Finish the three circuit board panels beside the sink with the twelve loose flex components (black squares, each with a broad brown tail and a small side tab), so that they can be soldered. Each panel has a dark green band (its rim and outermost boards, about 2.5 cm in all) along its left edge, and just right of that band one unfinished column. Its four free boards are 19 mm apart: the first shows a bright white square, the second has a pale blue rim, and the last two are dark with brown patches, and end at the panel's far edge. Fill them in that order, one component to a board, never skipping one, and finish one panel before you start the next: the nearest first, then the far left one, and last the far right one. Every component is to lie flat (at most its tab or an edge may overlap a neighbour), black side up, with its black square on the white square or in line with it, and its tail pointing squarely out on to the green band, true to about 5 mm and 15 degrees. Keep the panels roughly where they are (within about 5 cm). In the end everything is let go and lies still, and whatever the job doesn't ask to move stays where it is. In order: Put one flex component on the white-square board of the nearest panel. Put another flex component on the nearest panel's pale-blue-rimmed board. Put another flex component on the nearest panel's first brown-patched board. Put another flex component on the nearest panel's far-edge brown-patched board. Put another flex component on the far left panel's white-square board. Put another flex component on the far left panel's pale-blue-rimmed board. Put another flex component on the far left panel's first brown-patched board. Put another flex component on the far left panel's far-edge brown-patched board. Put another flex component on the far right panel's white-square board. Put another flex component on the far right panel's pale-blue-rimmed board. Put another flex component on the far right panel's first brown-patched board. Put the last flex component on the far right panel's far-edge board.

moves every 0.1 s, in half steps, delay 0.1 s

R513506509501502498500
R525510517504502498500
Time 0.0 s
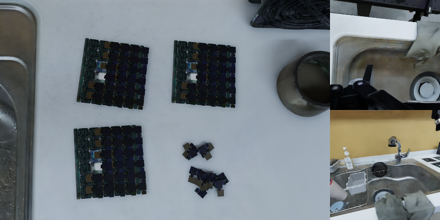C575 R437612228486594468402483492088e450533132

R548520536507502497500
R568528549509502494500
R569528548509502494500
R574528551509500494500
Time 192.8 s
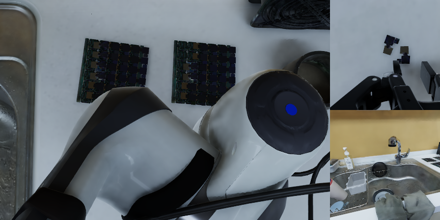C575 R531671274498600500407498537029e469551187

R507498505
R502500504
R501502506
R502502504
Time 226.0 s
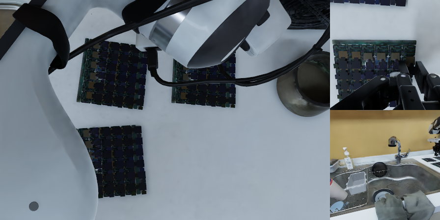C575 R532671323502600504505496600015e470598217

hold
hold
hold
R499504502
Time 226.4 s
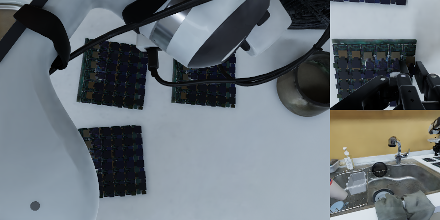C575 R532671323502600504505496600015e470598217

R499512502
R499514502
R501514503
R502512504
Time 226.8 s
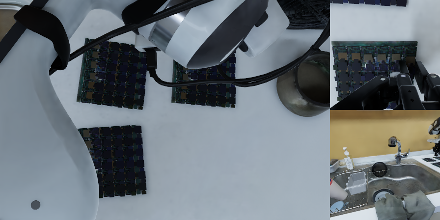C575 R532672323501600504506496600015e470598217

R502508504
R503506507
R503504507
R503504507
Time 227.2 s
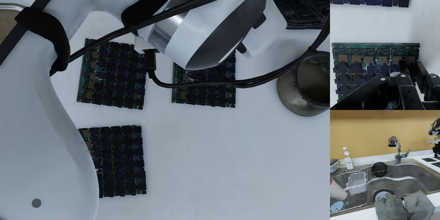C575 R532673323501600503506497600015e470599217

R503504507
R504502505
R504502505
R505502506
R504502505
R502502504
hold
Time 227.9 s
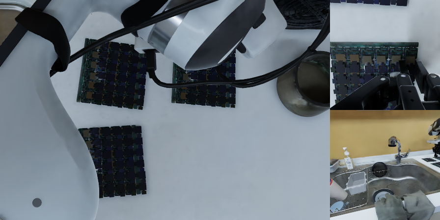C575 R532674324502600504506496600015e470599217

hold
hold
hold
R498500499500500500514
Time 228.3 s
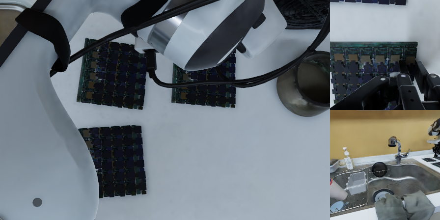C575 R533674324502600504506496600015e470599217

R498500499500500500513
R498500499500500500513
R498500499500500500505
hold
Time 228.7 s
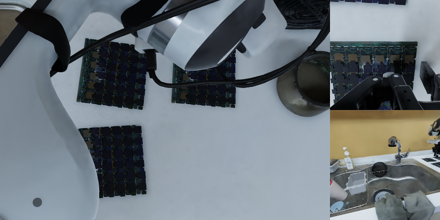C575 R533674324502600504506495600028e470599217

hold
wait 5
R500490500
R501482498
R501468498
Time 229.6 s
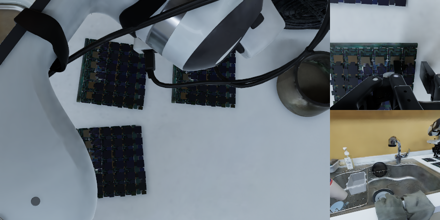C575 R532674324503600504506495600028e470599217

R501454498
R491452489
R480454476
R461450454493498503500
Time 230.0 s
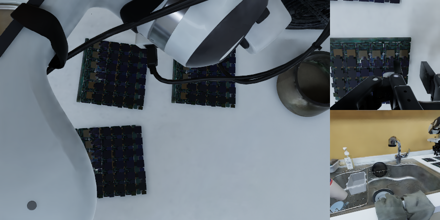C575 R533668324503600506506493600028e468595217

R445444435493496503500
R432432419493494503500
R424422406493494503500
R419418396495494504500
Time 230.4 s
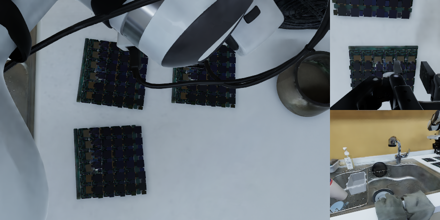C575 R525659318503600504505496600028e456584215

R417420392495496504500
R418422390497496505500
R418424390497494505500e432374405
R426430400497494505500
